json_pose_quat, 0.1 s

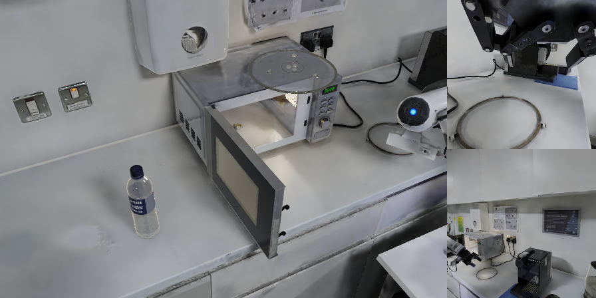R 355 33 130, 42 -72 -55, -86 -51 1, 87. Camera -357 1013 877, 71 -31 -63, -40 -92 -1
{"arm": {"position": [0.355, 0.033, 0.130], "rotation": [0.239, 0.766, -0.434, 0.410], "gripper": 0.087}}

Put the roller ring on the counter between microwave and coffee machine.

{"done": true}
